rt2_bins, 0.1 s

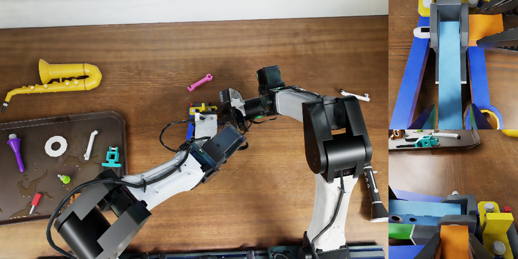R 381 -37 51, -4 93 -35, 100 3 -3, 22. L 307 -6 57, 55 -2 -83, 2 -100 4, 28. Camera 27 35 890, 36 -1 -93, -4 -100 0

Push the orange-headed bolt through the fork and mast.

0 128 128 128 128 128 128 222 128 128 128 128 128 128 178
